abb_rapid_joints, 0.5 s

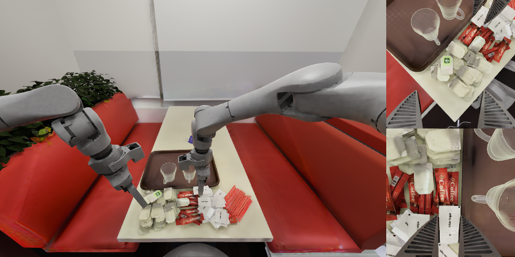R joints 27 -11 -119 -89 58 -56 35, 331 -9 44, 0 0 -100, 100 8 0, 40. L joints 2 84 67 -134 -111 79 22, 234 243 142, 15 -15 -98, -71 -70 0, 119. Base. Camera -115 25 637, 87 0 -50, 0 -100 1
T_ROB_R: MoveAbsJ [26.8,-11.5,-119.5,-88.6,58.2,-55.6,34.6], vmax, fine, tool0;
T_ROB_R: g_MoveTo 40.3;
T_ROB_L: MoveAbsJ [1.8,84.1,67.3,-133.8,-111.1,79.3,22.3], vmax, fine, tool0;
T_ROB_L: g_MoveTo 119.2;
Set_base [0.0,0.0,0.0];

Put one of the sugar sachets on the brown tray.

T_ROB_R: MoveAbsJ [27.8,-11.6,-119.4,-89.2,58.2,-55.8,35.5], vmax, fine, tool0;
T_ROB_R: g_MoveTo 36.1;
Set_base [-0.3,0.1,0.0];
